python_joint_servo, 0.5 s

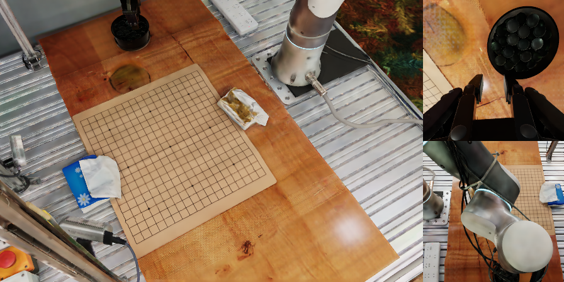R joints -17 -16 -9 121 3 46 -4, 421 -319 128, -1 0 -100, -40 -91 0, 27. Camera 637 556 991, -23 -40 -89, -88 47 2
arm.servo_j([-0.289, -0.271, -0.160, 2.113, 0.056, 0.798, -0.065])
arm.gripper.move(0.027)

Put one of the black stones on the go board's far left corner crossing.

arm.servo_j([-0.379, -0.429, -0.186, 2.049, 0.111, 0.886, -0.204])
